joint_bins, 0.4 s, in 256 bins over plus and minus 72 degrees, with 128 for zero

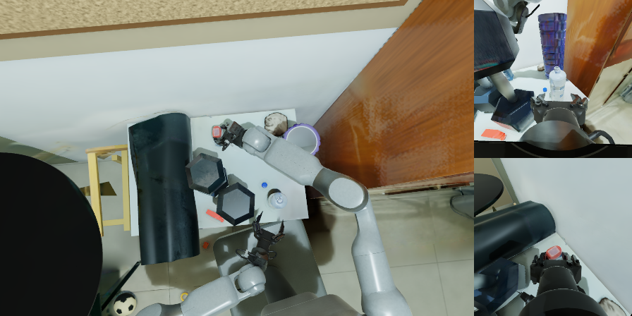R joints 23 81 -85 45 99 -32 -7, 746 55 115, 43 39 -81, 68 -74 0, 54. L joints 29 -45 57 -125 -56 21 -46, 343 -56 115, 64 -54 -55, -65 -76 0, 89. Camera 404 78 1421, 16 -5 -99, -30 -95 0

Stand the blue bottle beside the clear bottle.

141 122 124 140 122 122 116 35 128 128 128 128 128 128 128 255
